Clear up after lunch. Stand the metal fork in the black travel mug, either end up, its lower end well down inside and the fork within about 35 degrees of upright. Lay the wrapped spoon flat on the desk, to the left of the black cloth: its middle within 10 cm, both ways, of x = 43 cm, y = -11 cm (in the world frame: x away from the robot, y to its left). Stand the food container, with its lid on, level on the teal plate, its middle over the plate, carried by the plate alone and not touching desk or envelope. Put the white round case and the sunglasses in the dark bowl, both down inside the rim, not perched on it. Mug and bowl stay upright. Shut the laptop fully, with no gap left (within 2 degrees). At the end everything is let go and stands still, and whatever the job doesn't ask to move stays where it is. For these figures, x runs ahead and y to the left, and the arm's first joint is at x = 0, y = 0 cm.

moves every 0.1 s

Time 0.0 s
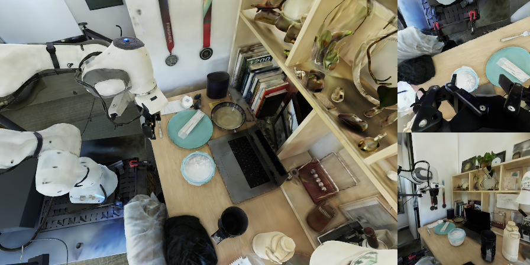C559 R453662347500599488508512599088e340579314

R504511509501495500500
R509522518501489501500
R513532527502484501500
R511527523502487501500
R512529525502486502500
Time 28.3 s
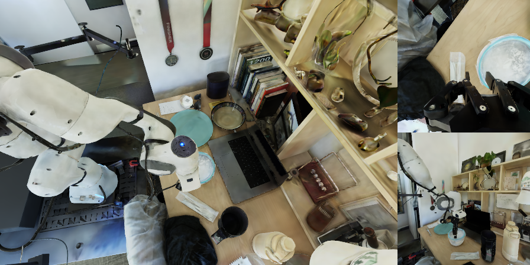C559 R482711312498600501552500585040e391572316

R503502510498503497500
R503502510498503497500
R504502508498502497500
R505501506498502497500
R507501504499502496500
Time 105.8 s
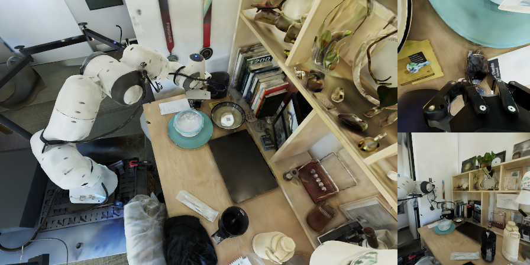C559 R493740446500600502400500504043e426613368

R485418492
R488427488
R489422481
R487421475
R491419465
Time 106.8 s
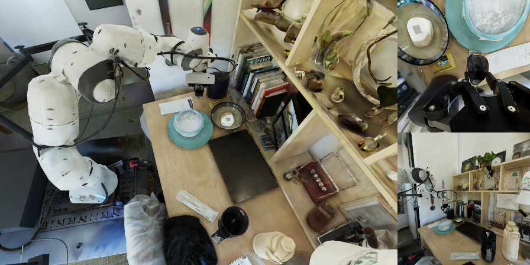C559 R497702434500600501400500506043e418593354

R506493459500497501490
R510497465501497500490
R515499470501497499490
R521503471502497499490
R519502477502497499490
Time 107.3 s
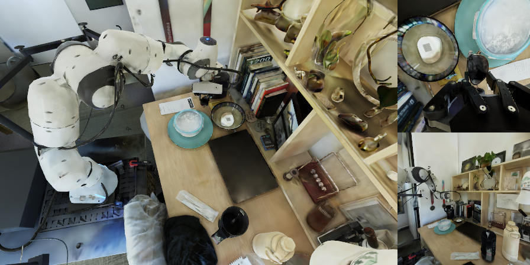C559 R503705423499600499400499506043e421592351

R525506480503497498490
R530508483503497498490
R536510484503497498490
R531506490503497498490
R535506492503497498490
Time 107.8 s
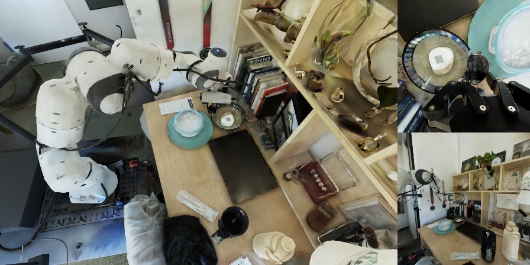C559 R513712414499600499400499506043e426596349

R538507495503497498490
R542507495503497499490
R537505496502497499490
R534504498502497499490
R529501500502497500490
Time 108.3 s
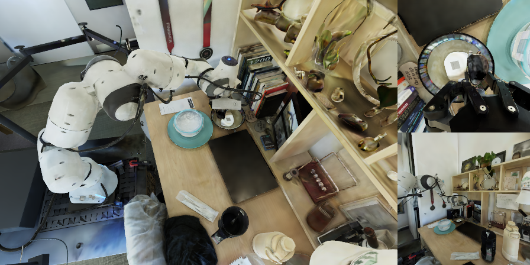C559 R527719410500600500400500506043e434605350

R525498501501497500490
R521495501501497500490
R518493501501497500490
R514492501501497500490
R512491501501496501490
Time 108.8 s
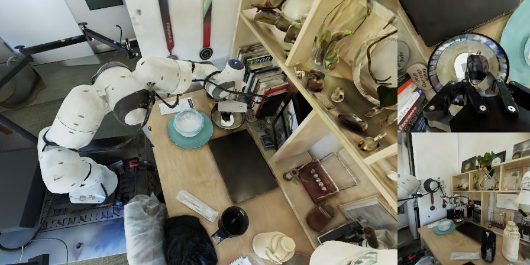C559 R534722409501600500400501507043e438611351

R511491501501496501490
R511491501501497501490
R510491501501497500490
R508490502501497500490
R505489502501497500490
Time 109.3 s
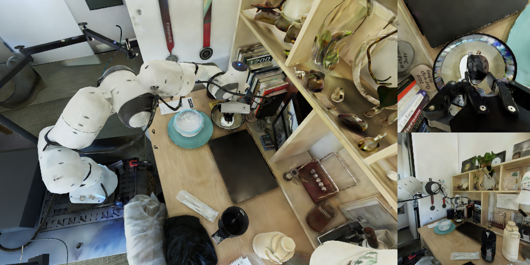C559 R537723409501600500400500507043e440614351

R502487502501496500490
R501486502501496501490
R500486502501497501490
R500486502501497501490
R500488502
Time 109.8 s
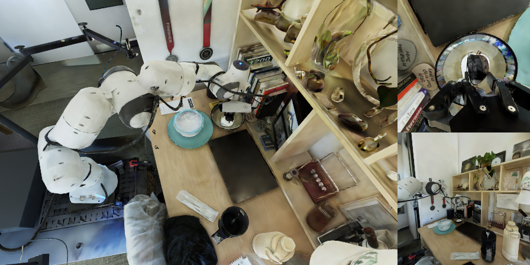C559 R538722409500600500400500505043e441615351

R498491502
R497494501
R496496500
R496497500
R496498500
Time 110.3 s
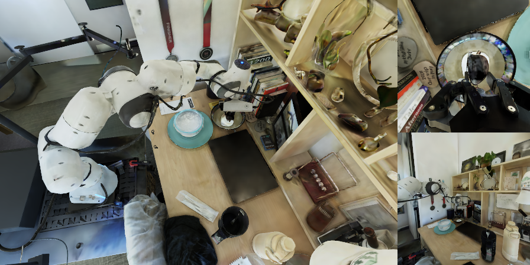C559 R539720410500600502400500504043e441615351

R497498500
R497499499
R497500498
R498501498
R498501498
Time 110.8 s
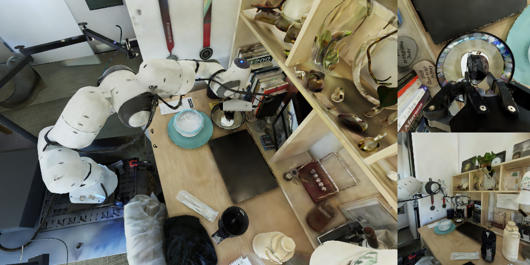C559 R538720410500600501400500503043e440614351

hold
hold
hold
hold
hold
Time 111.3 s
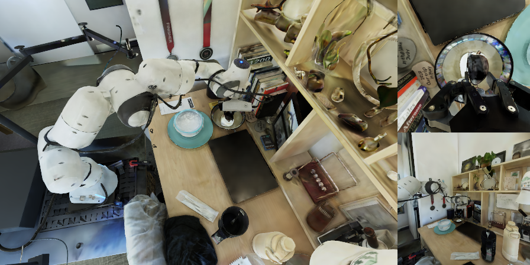C559 R537720409499600501400499503043e440614351

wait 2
R502510500
R502517499
R503522498
R505519499
R507519500
R508518501
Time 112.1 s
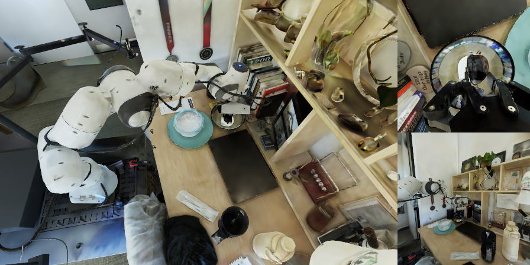C559 R536724408498600500400498504043e440615351

R508518502
R508518502
R508518502
R508517502
R509517502
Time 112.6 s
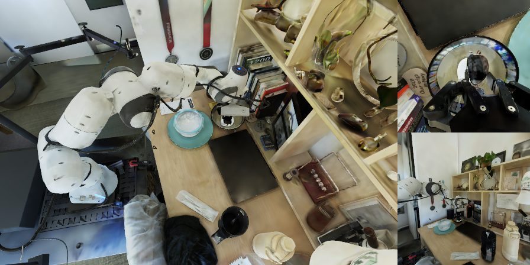C559 R536728408498600500400498504043e441616352

R509514503
R509511503
R509509503501500498517
R509508503501500498517
R509508503501500498518
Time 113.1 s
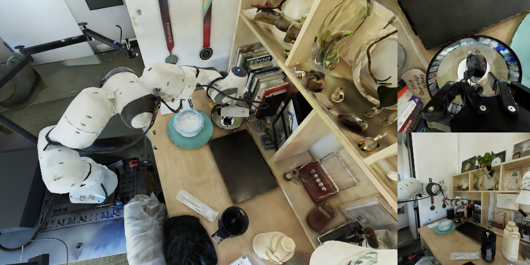C559 R536730408499600501400499504052e441617352

R508507502501500499513
R506505502
R505503502
R504500503
R502499503
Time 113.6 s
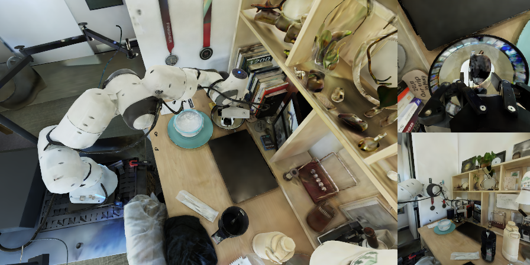C559 R538732408500600501400500504061e442619352

R501499502
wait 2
R498500498
R498500498
R498500498
R498500498
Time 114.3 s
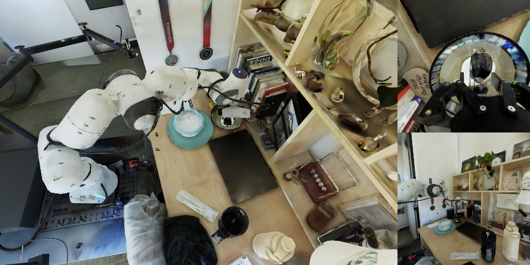C559 R539731409500600502400500504061e443619352

R498500498
R498499498
R498499498
R498499498
R498499499
R498499499
hold
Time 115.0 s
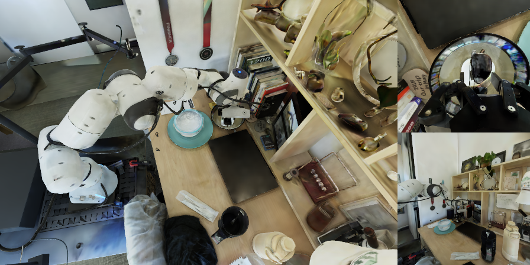C559 R538732408500600501400500504061e442619352

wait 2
R498475499
R497451498
R487432492500500500528
R476421486500500500528
R464422479499500500526
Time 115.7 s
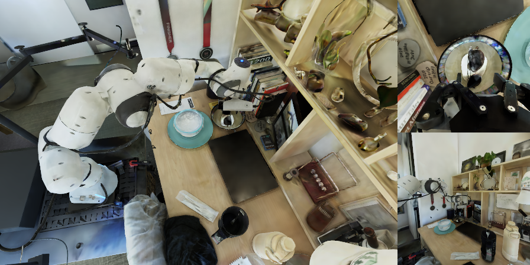C559 R537714408500600502400500503076e439610349

R454426473499500500517
R460451477499500500509
R469473482
R479492488
R487503492
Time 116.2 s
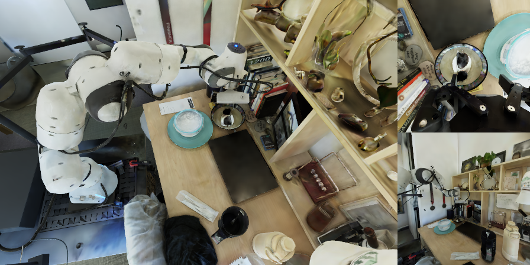C559 R528698402500600501400500503089e429596344

R492505495
R495503496
R498499498
R500497500
R501496501
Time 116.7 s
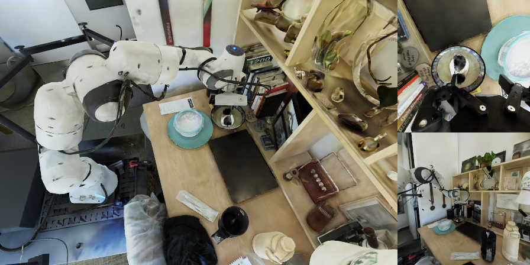C559 R526699401499600500400499503089e428595343

R501498501
hold
hold
R501502501
R501501501
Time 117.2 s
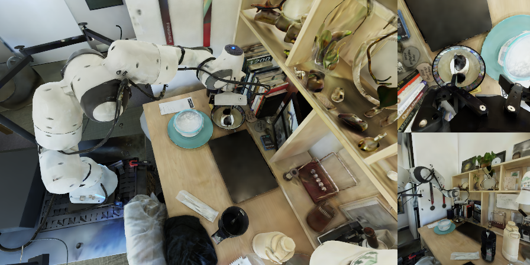C559 R526698401500600501400500503089e428594343

R501501501
R502501501
R502501501
R502501501
R501501501
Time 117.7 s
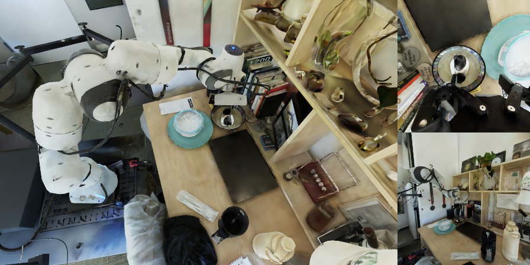C559 R526698401500600501400500503089e428594343

R501501501
R501501501
R502501501
R502501501
R502501501
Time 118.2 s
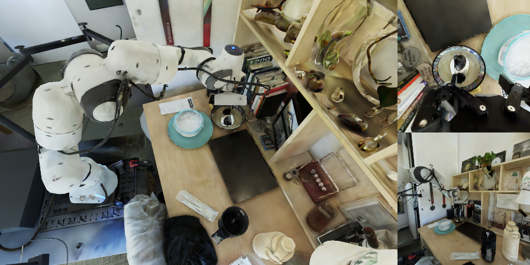C559 R526698401500600501400500503089e428594343

R502501501
R502501501
done
